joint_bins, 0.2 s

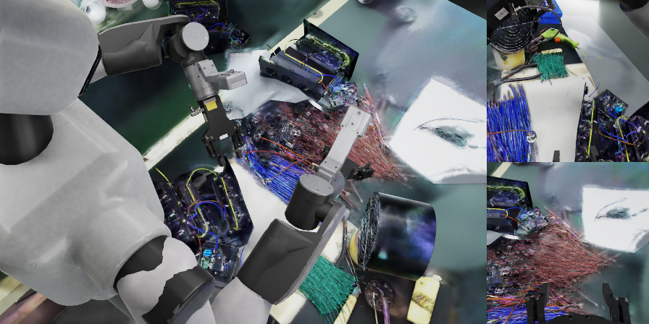R joints -8 13 2 -124 10 62 4, 467 -229 166, 79 9 -60, 14 -99 3, 70. L joints -31 33 46 -94 -10 28 -79, 314 -19 130, -31 -72 -62, -95 24 19, 40. Camera -32 -374 973, 37 33 -87, 67 -74 0

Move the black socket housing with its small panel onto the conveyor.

128 128 128 128 128 128 128 255 100 121 164 144 110 114 127 143
